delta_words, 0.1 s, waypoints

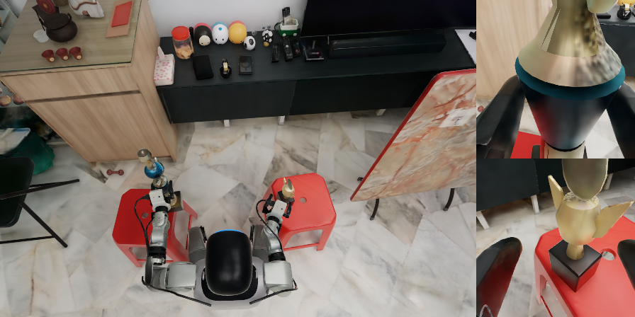R 162 1144 431, 35 34 88, 93 2 -38, 72. L -333 1054 473, -15 15 98, 99 -1 15, 56. Camera 1316, -1 87 49, 100 2 0

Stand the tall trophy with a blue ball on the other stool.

R right 8 down 3 near 1 tipnear 1 cw 3 tipright 1 open 1 L left 48 down 3 away 1 tipnear 1 ccw 9 tipleft 1 close 41
